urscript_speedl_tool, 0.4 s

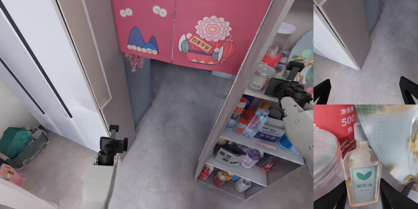R 517 416 521, 40 36 84, 91 -3 -42, 43. L -216 737 444, -6 61 79, 99 12 -1, 89. Base. Camera 459, 0 72 69, 100 0 0

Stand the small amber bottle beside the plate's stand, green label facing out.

speedl(in_tool([0.009, 0.014, 0.025, -0.16, 0.32, 0.06]), a=5) # right
rq_move(151) # right
speedl(in_tool([0.000, 0.000, 0.000, 0.00, 0.00, 0.00]), a=5) # left
rq_move(2) # left
set_base([0.000, 0.000, 0.000])
